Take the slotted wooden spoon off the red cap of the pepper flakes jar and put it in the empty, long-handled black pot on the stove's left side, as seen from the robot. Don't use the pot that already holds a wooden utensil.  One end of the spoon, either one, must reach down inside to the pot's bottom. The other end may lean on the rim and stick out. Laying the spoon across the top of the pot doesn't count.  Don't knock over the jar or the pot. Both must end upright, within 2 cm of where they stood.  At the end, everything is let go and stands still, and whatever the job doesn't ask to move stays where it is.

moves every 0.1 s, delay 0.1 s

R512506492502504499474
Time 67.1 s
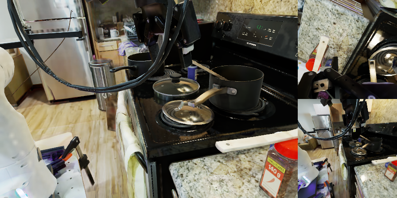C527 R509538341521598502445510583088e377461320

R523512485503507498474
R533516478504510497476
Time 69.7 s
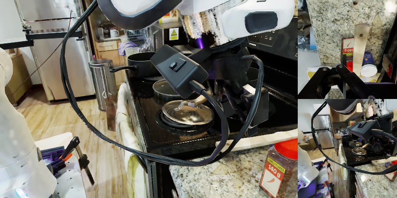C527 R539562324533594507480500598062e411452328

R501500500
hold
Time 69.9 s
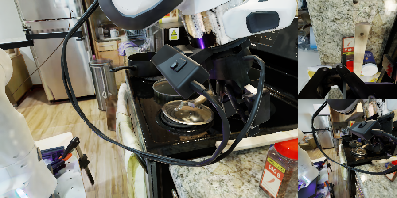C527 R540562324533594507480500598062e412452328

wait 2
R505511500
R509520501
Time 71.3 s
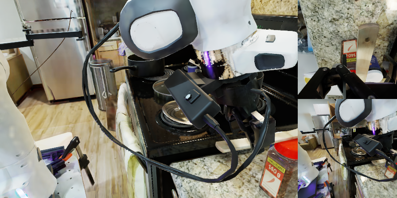C527 R545574325533594507481499598062e425453333

R503507499
R502504499
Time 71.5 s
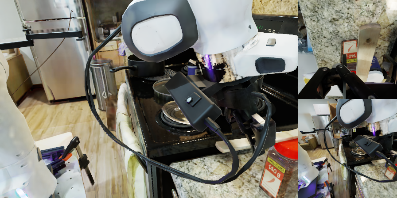C527 R545575325534594507481499598062e427453334

R501502500
hold
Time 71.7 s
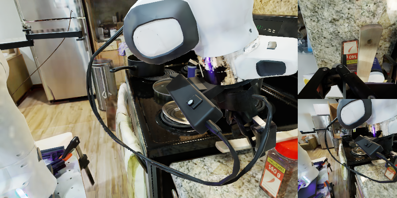C527 R546576325533594507481500598062e427453334

hold
hold
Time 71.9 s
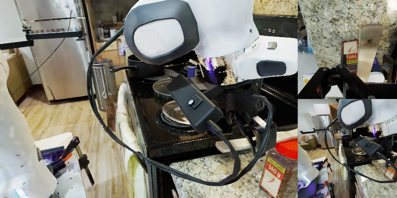C527 R546576325533594507481500598062e428453334

R500499500499499500460
R500500500500499500460
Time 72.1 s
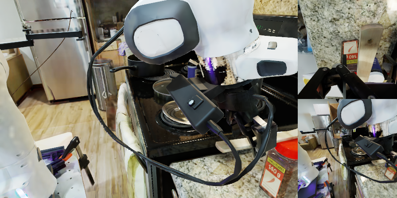C527 R546576325533594507481500598061e428453334

R500500500500499500460
R500500500500500500460
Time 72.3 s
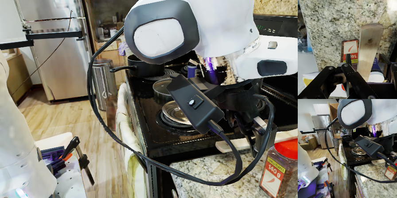C527 R546576325533594507480500598044e428453334

R500500500500500500461
R500500500500500500471
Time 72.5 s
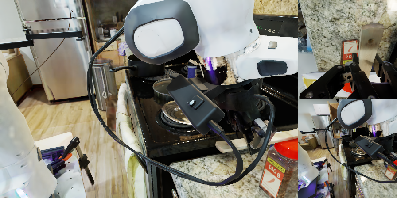C527 R546576325534594507480500598027e428453334

R500500500500500500476
R500500500500500500476
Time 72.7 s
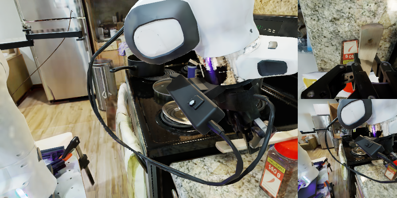C527 R546576325534594507480500598024e428453334

R500500500500500500476
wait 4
R500490500
R500481500
R499463501500497500490
R496447502501495501490
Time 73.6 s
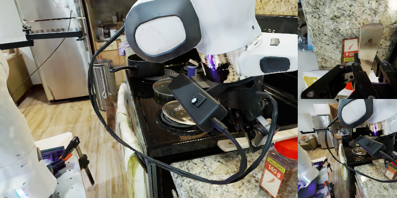C527 R547574325534594506479501598024e427453334

R491430504501491501490
R488419506502488501490
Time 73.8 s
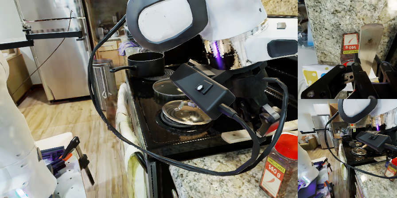C527 R548568326534594507475502597024e424453332

R482417516501487501490
R478420525501485501490
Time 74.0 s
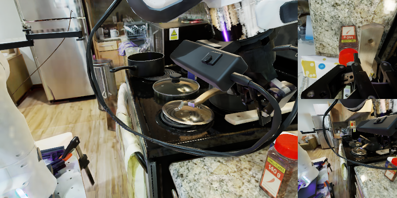C527 R549557327534594510470501595024e418452329

R472433539499484501490
R468446548499483501490
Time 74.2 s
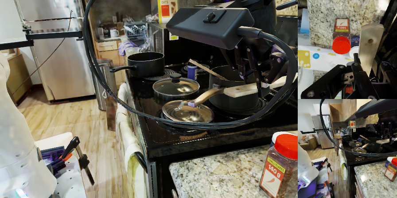C527 R547545332534593514463499593024e411452326

R467463549498485502490
R468476546497486502490
